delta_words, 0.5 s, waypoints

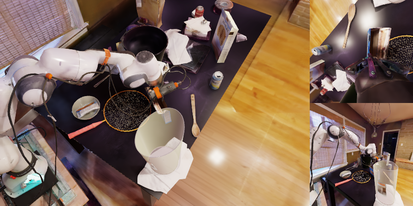R 35 992 680, 23 97 11, -90 25 -36, 2. Camera 1174, 0 85 53, 100 0 0

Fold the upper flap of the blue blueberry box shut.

R right 4 down 6 near 4 tipnear 1 tipleft 1 open 1
